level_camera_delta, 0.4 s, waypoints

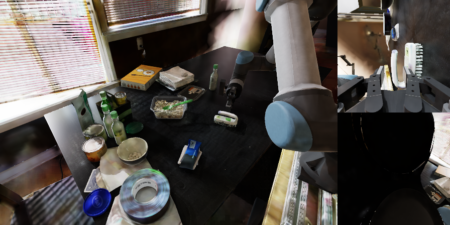R 273 474 661, -45 18 -88, 8 98 16, 34. Camera 542, -2 60 80, 100 4 0

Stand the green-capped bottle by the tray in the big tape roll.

R507420610548500476521
